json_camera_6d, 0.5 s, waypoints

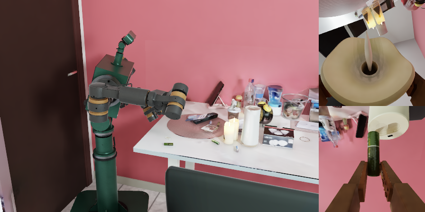R 67 -71 1915, 49 -23 84, -87 -24 44, 13. L 79 8 2030, 70 16 -70, 61 -64 47, 52. Base. Camera 812, 0 -94 -34
{"right": {"position": [0.067, -0.071, 1.915], "rotation": [-0.097, 0.943, 0.318, -0.867, -0.238, 0.439], "gripper": 0.013}, "left": {"position": [0.079, 0.008, 2.030], "rotation": [0.372, 0.750, 0.546, 0.609, -0.642, 0.466], "gripper": 0.052}, "base": [0.000, 0.000, 0.000]}

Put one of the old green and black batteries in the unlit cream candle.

{"right": {"position": [0.049, -0.079, 1.918], "rotation": [-0.128, 0.910, 0.394, -0.891, -0.280, 0.357], "gripper": 0.009}, "left": {"position": [0.079, 0.008, 2.031], "rotation": [0.371, 0.751, 0.547, 0.609, -0.641, 0.467], "gripper": 0.011}, "base": [0.000, 0.000, 0.000]}
